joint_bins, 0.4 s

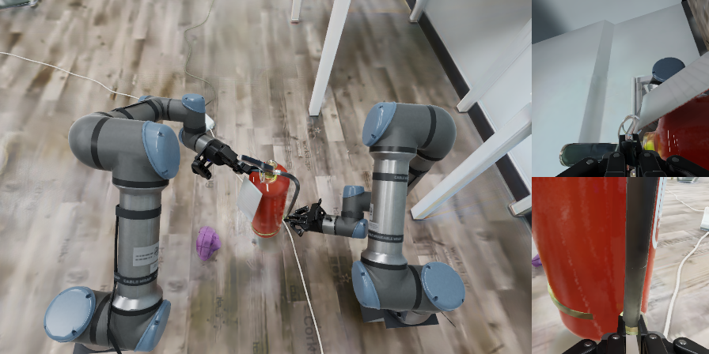R joints 83 -32 126 327 32 122, 359 -134 133, 37 80 -47, 91 -41 2, 14. L joints -101 -139 -77 -173 38 -55, 369 27 518, -68 -67 30, -7 -35 -94, 10. Camera -105 41 1279, 50 -8 -86, -8 -100 4

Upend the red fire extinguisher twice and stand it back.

128 130 127 124 125 132 0 128 130 126 128 125 125 0
